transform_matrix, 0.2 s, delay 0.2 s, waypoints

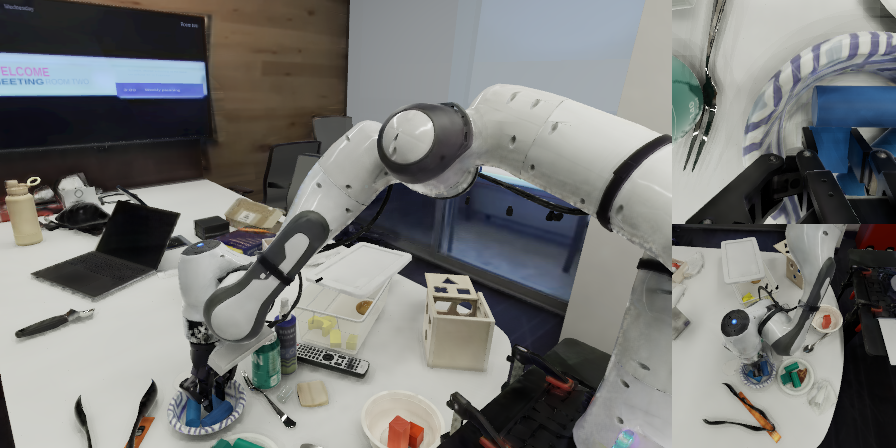R 617 320 24, -1 0 -100, -30 95 0, 28. Camera -38 571 649, 71 -62 -33, -65 -76 2
matrix: -0.955 -0.297 -0.009 0.617 -0.297 0.955 0.002 0.320 0.008 0.005 -1.000 0.024; gripper: 0.028

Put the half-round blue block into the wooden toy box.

matrix: -0.954 -0.300 -0.009 0.616 -0.301 0.954 0.008 0.319 0.006 0.010 -1.000 0.078; gripper: 0.000
